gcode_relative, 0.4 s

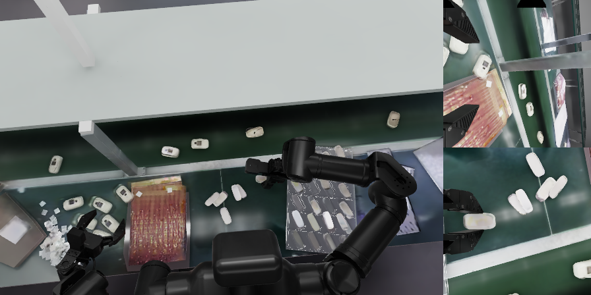R 360 -152 84, 6 14 -99, 98 -22 3, 30. L 271 448 127, 77 -30 -56, -37 -93 -3, 108. Camera 77 42 1265, 35 -2 -94, -9 -100 -1

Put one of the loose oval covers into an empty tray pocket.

T1 G91 G1 X0.7 Y-2.4 Z1.7 A0.0 B0.1 C-0.9 S19.8
